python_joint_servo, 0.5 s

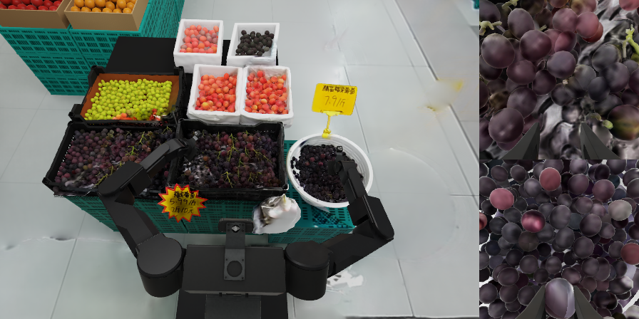R joints -44 54 51 -64 -68 -3 53, 532 -484 28, 44 0 -90, -1 -100 0, 19. L joints 65 -41 -79 71 70 -15 -43, 580 199 83, 41 -41 -82, -72 -69 -2, 31. Camera -103 1 1181, 51 -1 -86, 2 -100 2
right.servo_j([-0.764, 0.950, 0.882, -1.112, -1.195, -0.049, 0.920])
right.gripper.move(0.019)
left.servo_j([1.141, -0.712, -1.375, 1.243, 1.226, -0.268, -0.756])
left.gripper.move(0.031)

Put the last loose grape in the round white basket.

right.servo_j([-0.738, 0.909, 0.898, -1.038, -1.184, -0.020, 0.869])
right.gripper.move(0.016)
left.servo_j([1.120, -0.635, -1.392, 1.134, 1.203, -0.292, -0.713])
left.gripper.move(0.032)
